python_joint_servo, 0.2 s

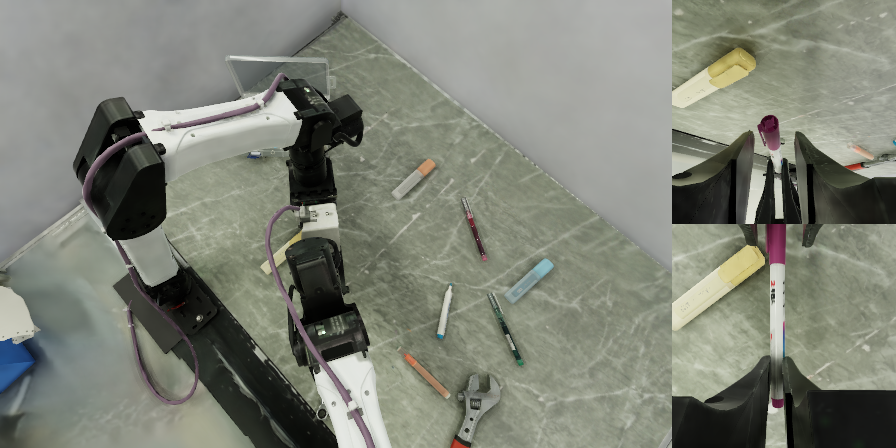R joints 63 110 79 -19 6 7, 231 119 89, 39 53 -75, 81 -59 0, 9. L joints -9 108 82 -71 11 -61, 290 195 87, -14 -17 -98, 79 -62 0, 30. Camera 162 4 748, 21 22 -95, 72 -69 0
right.servo_j([1.100, 1.914, 1.384, -0.334, 0.103, 0.116])
right.gripper.move(0.009)
left.servo_j([-0.156, 1.884, 1.437, -1.248, 0.186, -1.061])
left.gripper.move(0.030)

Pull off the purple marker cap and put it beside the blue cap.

right.gripper.move(0.000)
left.servo_j([-0.161, 1.884, 1.406, -1.215, 0.179, -1.063])
left.gripper.move(0.031)
